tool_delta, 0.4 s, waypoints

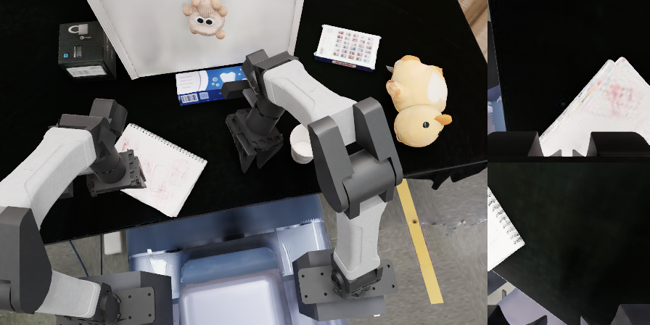R 7 790 261, -37 88 -29, 80 46 39, 40. L -237 804 227, -7 99 -9, -20 7 98, 12. Camera 830, -2 95 32, 100 2 0

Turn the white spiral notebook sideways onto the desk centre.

R510496483498508495499 L502509482493500502499
